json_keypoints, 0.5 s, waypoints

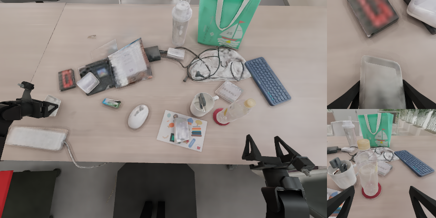R 336 -383 191, 97 -4 -26, -5 -100 0, 88. L 488 475 55, 45 -10 -89, -19 -98 1, 61. Camera 304 -64 625, 29 1 -96, 1 -100 -1
{"right": {"points": [220.6, -378.1, 221.7, 338.9, -329.5, 191.1, 334.0, -437.1, 191.0]}, "left": {"points": [433.4, 487.2, 161.8, 479.8, 435.3, 55.9, 495.3, 515.2, 54.8]}}

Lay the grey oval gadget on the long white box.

{"right": {"points": [220.6, -378.1, 221.6, 339.0, -329.2, 191.0, 334.1, -437.5, 191.0]}, "left": {"points": [429.1, 494.1, 167.8, 477.2, 447.6, 61.5, 491.1, 520.1, 61.8]}}
